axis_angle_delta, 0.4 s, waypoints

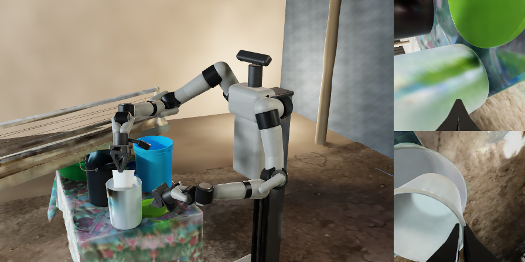R 642 -42 246, 21 29 -93, 60 72 36, 3. L 544 2 87, 38 -73 -58, -24 52 -82, 0. Base. Camera 1227 1271 912, -54 -77 -34, -82 58 0

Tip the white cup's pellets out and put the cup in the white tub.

right position: 0.0 -0.8 -7.5; rotation: -0.48 0.47 -0.74 0.9; gripper: 0.0
left position: -5.2 -7.9 -0.7; rotation: 0.74 0.48 -0.47 7.5
base: 0.0 0.0 0.0
